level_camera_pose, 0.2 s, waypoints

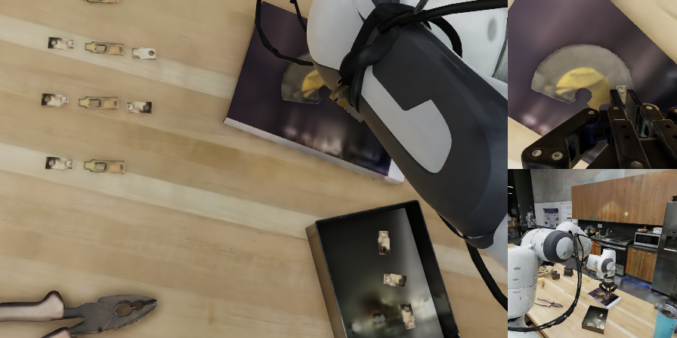R 300 661 314, 3 100 1, 92 -3 39, 11. Camera 695, 25 92 29, 96 -26 0
R575665329503600501592497539011

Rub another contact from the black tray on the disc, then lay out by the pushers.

R572665327500600500593500537000
